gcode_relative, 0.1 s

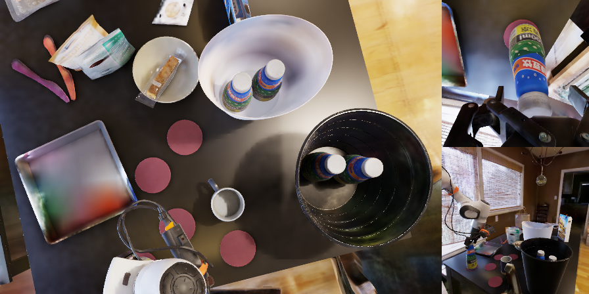R 304 127 184, -19 34 -92, -88 -48 0, 84. Camera 519 -25 1153, 8 -3 -100, -2 -100 3

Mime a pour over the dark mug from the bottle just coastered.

G91 G1 X-0.4 Y0.5 Z-15.1 A1.9 B1.0 C0.1 S84.6
